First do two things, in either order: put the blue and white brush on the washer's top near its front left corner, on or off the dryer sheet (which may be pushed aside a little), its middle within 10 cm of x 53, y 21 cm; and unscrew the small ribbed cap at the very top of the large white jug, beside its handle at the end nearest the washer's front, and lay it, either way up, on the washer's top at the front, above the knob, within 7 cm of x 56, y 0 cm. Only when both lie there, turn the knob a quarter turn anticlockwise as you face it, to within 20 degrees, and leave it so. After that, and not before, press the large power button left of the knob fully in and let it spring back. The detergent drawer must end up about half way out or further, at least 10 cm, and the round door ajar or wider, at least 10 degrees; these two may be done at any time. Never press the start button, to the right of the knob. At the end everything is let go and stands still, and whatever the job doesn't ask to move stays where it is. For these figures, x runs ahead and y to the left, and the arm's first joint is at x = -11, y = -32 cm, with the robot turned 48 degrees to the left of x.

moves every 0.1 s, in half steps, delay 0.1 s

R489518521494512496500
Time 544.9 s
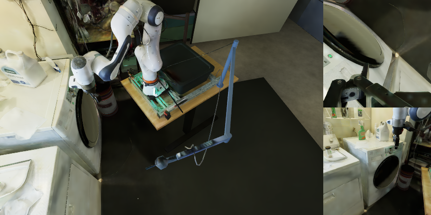C553 R392720432487597519576523439088e478618504

R478534543486526493500
R477538546486528491500
R472544554483532490500
R473548556480536488500
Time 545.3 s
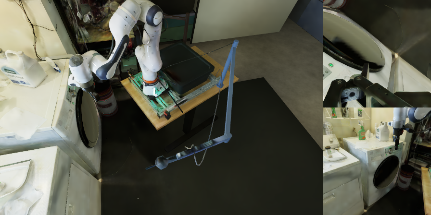C553 R390724437492598517570517431088e478618504

R477540546482530492500
R474544549481534490500
R473546552479536491500
R476540544482530492500
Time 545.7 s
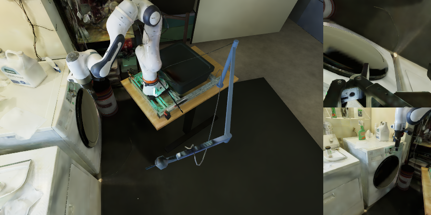C553 R386731446499600509558508419088e476618505

R472544550481532490495
R471546552480534488495
R475540544482528492500
R470544550481530490500
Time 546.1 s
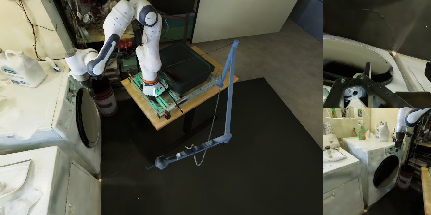C553 R382737454506600500543497410083e473618506

R469546553479532491500
R473540545482528492500
R469544551482530492500
R467548554481532490500
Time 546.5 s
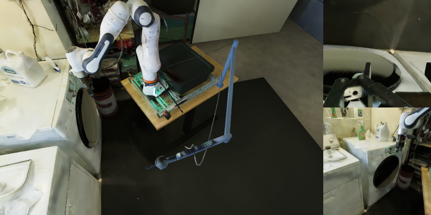C553 R378744462510599490527487405083e469619505

R470540544484528491500
R467544552484530491500
R464548555481534490500
R466540546484528491500
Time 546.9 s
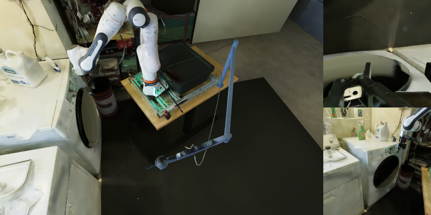C553 R375750470513597479510478403083e463620505

R462544551484530491495
R457546554482532492495
R457538545484528493500
R454544553484530491500
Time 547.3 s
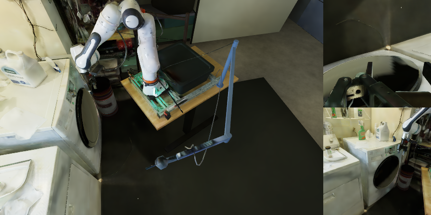C553 R372757478513594469492469405078e457621504

R451546556481532490500
R457540545484528491500
R458542551483528490500
R456544552480532487500
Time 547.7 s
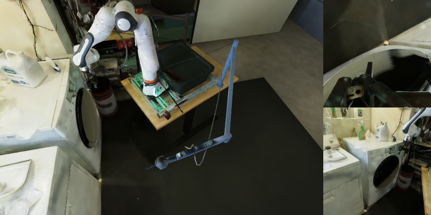C553 R367763486511591460475463410078e448624504

R460536541481526490500
R457540549479528489500
R455544554478532487500
R457538545481526490500
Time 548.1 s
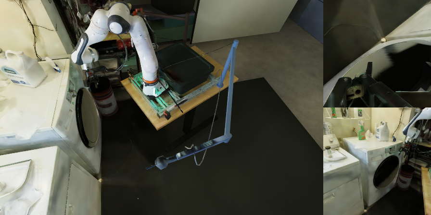C553 R364769494508587451459458419078e439628504

R456542552479528489495
R453546555479532489495
R457538545479528491500
R454542553479530491500
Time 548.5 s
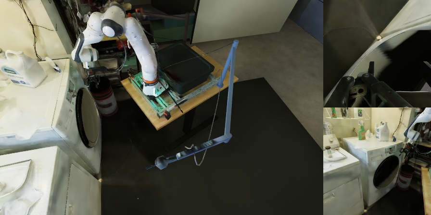C553 R360775501505582444446455429073e431632506

R451546556477532490500
R456538547479528491500
R455542554479530491500
R452546558479534489500
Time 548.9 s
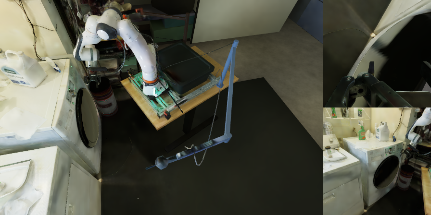C553 R355782510498576436432452445073e421640511

R456538547481528490500
R454542553479532489500
R451544556478536487500
R454536546479532489500
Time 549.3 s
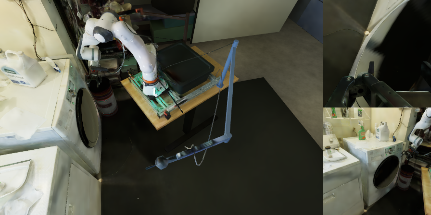C553 R352788517492572431424451458073e415647516

R452540551478532487495
R449544555476536488495
R453538544479530489500
R452542551477534490500
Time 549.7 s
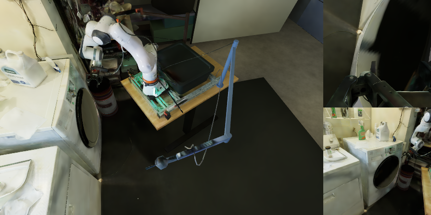C553 R347795527482566427414453478068e410656523

R449546557476536488500
R452536547479532489500
R452540553477534490500
R447542557476536488500
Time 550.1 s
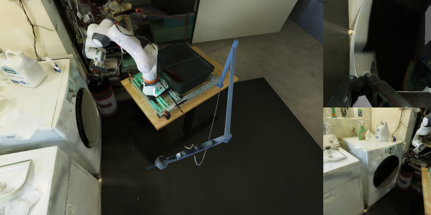C553 R343802535473561426410457497068e407665530

R453536549477530490500
R449538546477532490500
R448536542477534490500
R450530532477530492500
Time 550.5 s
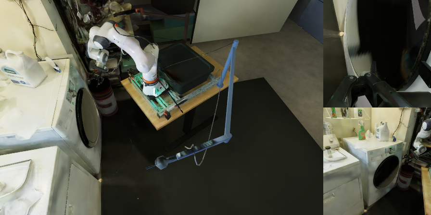C553 R338808542464557426409462515068e405673536

R449522514483520496500
R448514499488512498500
R449508490491506499500
R453504489493504498500
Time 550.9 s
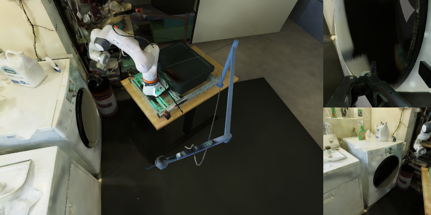C553 R333812544459554426410466526068e404679539

R458506493496502500500
R464506495
R466508496
R468508495
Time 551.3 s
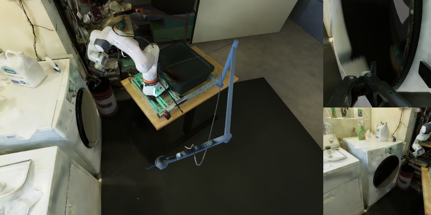C553 R329813543459552425410466526068e404681539

R468510495
R473508498
R477506501
R481504501
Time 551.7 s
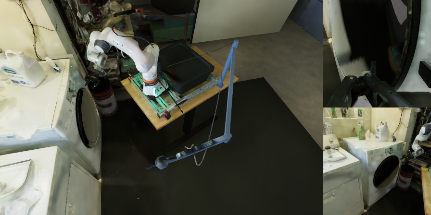C553 R327813541459552425410466526068e403683539

R482504503
R482502503
R484502502
R486504503
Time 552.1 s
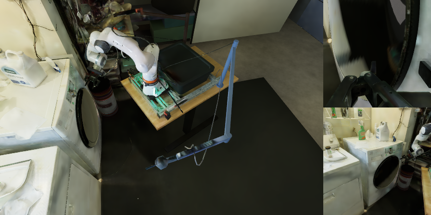C553 R326813541459552425410466526068e403683539

R490504502
R494504502
hold
hold
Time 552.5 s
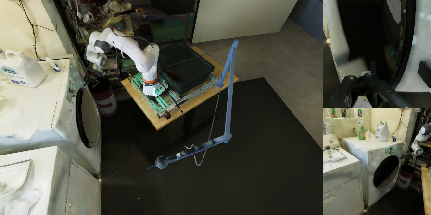C553 R325814542458552425410466527068e403684539

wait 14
R499500496
R494502491
R493502488
R488504485
R485506484
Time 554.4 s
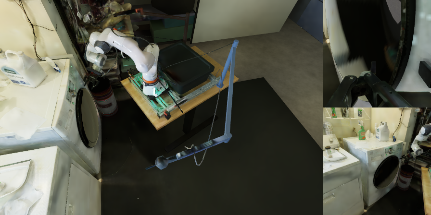C553 R324814541458552425410466527068e403684538

R485508484
R483508485
R483510485
R483512485
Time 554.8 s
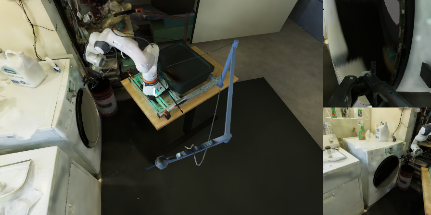C553 R323814539458551425410466528068e403685538

R481514486
R477514481
R500500500
R500500500
